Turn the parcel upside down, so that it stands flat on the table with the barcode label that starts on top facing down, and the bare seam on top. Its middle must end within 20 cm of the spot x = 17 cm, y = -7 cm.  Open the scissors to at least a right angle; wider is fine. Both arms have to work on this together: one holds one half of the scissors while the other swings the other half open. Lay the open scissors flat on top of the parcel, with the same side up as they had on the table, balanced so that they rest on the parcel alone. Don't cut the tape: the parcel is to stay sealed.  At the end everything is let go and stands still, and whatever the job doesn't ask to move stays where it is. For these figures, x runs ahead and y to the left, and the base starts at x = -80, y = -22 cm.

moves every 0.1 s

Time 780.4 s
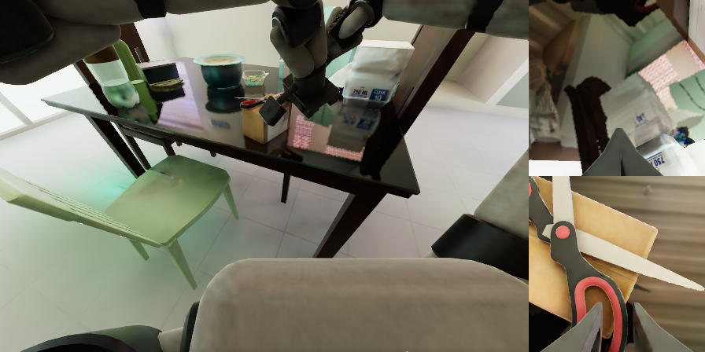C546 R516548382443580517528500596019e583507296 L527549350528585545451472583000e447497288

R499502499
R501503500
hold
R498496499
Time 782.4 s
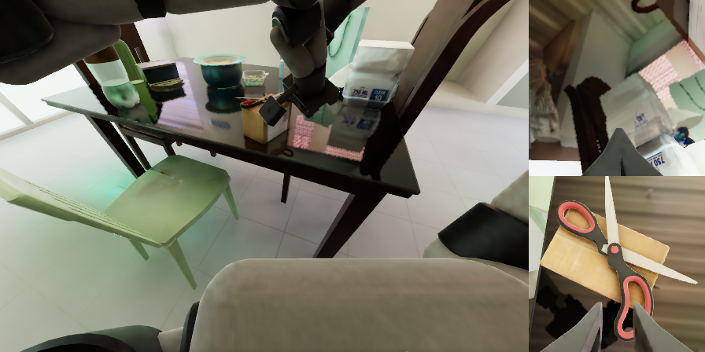C546 R517526373443580517528500596019e583499290 L527549350528585545451472583000e447497288

hold
hold
hold
hold
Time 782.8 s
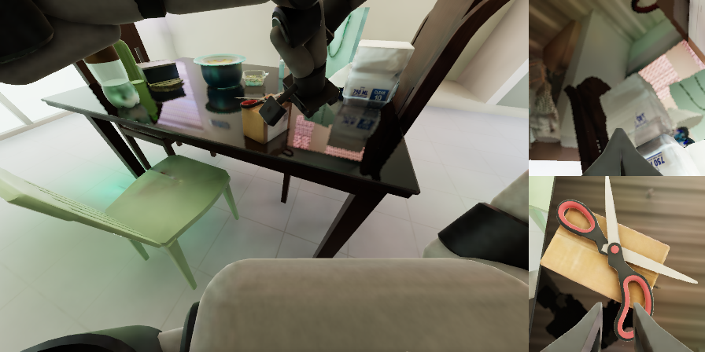C546 R517527373443580517528500596019e583499290 L527549350528585545451472583000e447497288

hold
hold
hold
hold
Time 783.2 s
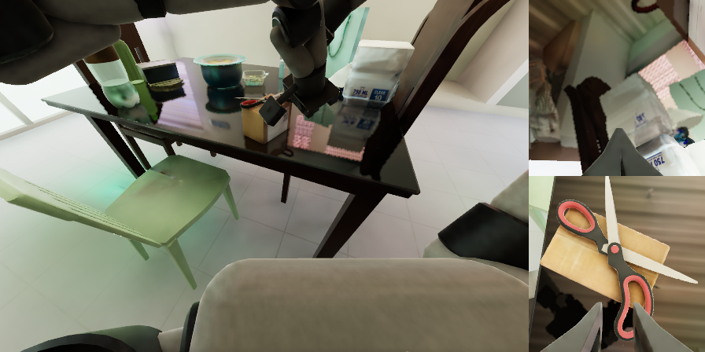C546 R517527373443580517528500596019e583499290 L527549350528585545451472583000e447497288

hold
hold
hold
hold
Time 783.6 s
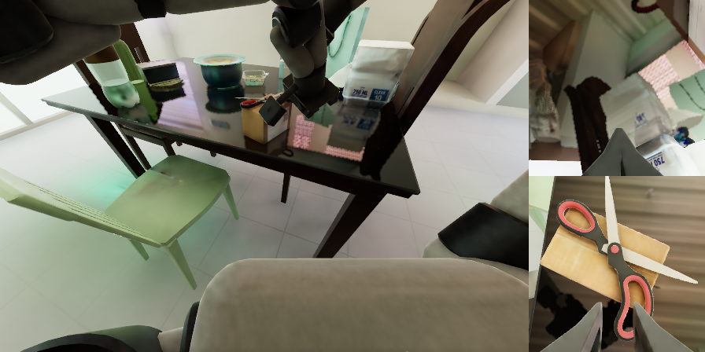C546 R517527373443580517528500596019e583499290 L527549350528585545451472583000e447497288

done
